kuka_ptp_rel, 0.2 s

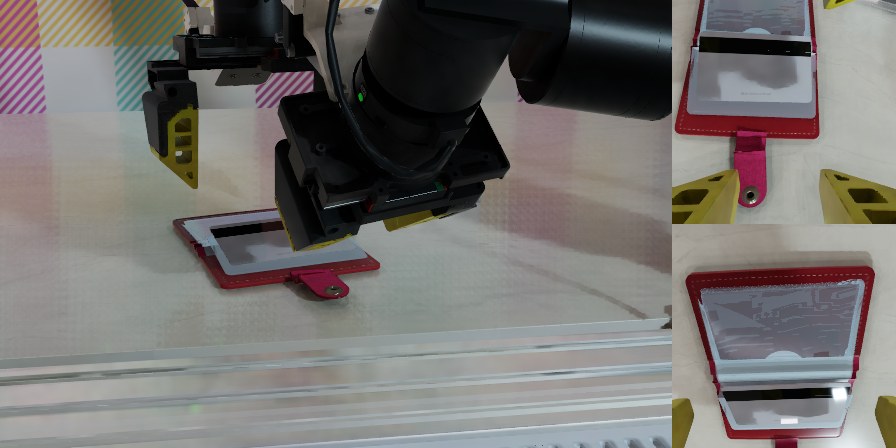R joints 55 123 97 -66 -2 42, 226 29 53, -5 -1 -100, 22 -97 -1, 92. L joints -91 115 71 -55 -44 -110, 111 -18 46, 69 10 -71, 24 -97 10, 40. Camera -373 65 197, 94 -14 -30, -14 -99 0

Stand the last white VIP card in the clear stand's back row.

R: GRIP(93.0)
L: PTP_REL {A1 -0.11, A2 0.32, A3 -0.03, A4 -0.11, A5 -0.07, A6 -0.07}
L: GRIP(40.4)
